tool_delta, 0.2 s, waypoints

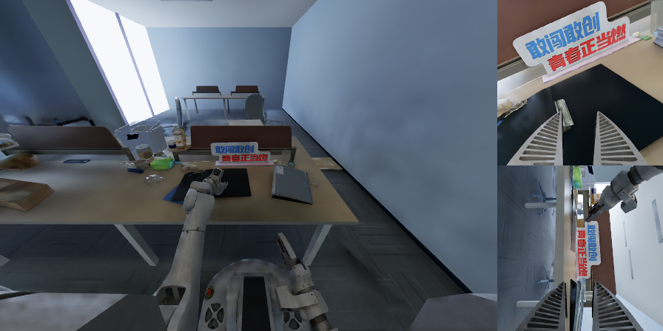R 136 592 325, -26 0 97, 1 -100 0, 42. L -163 542 650, 7 53 84, 91 31 -27, 51. Base. Camera 636, 0 55 84, 100 0 0

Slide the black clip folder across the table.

R500500500500500500501 L496482513505496486506 B500500500
